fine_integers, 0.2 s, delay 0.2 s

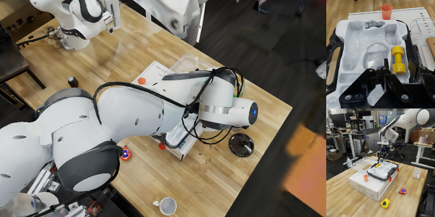R 659 -143 204, 2 74 -67, 100 -5 -3, 43. Camera 269 -351 1001, 36 28 -89, 62 -78 1
65934,-14350,20395,-17848,-16679,-7577,4315

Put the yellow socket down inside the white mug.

66599,-13717,18223,-17835,-16827,-7900,4352
